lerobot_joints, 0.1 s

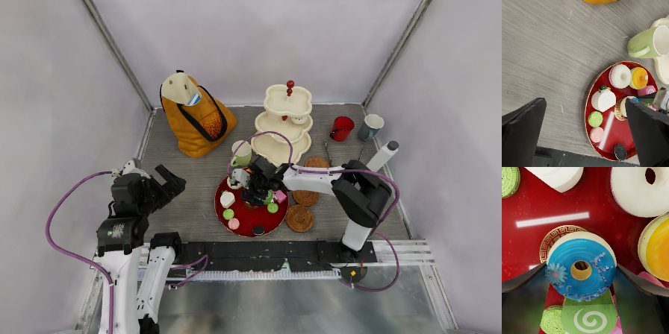R joints 51 104 60 -16 -16 -26, 218 25 33, 8 55 -83, 99 -14 0, 63. L joints 3 26 46 -56 2 -34, 175 289 217, 80 1 -60, 36 -81 47, 86. Camera -116 16 854, 50 2 -87, -1 -100 -2
{"right_j1.pos": 51.0, "right_j2.pos": 104.2, "right_j3.pos": 60.1, "right_j4.pos": -16.1, "right_j5.pos": -16.1, "right_j6.pos": -25.8, "right_grip.pos": 73, "left_j1.pos": 3.4, "left_j2.pos": 26.5, "left_j3.pos": 46.0, "left_j4.pos": -55.7, "left_j5.pos": 2.3, "left_j6.pos": -34.4, "left_grip.pos": 100}

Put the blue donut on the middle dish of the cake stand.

{"right_j1.pos": 52.3, "right_j2.pos": 101.6, "right_j3.pos": 68.2, "right_j4.pos": -25.2, "right_j5.pos": -15.1, "right_j6.pos": -24.1, "right_grip.pos": 61, "left_j1.pos": 3.4, "left_j2.pos": 26.5, "left_j3.pos": 46.0, "left_j4.pos": -55.7, "left_j5.pos": 2.3, "left_j6.pos": -34.4, "left_grip.pos": 100}
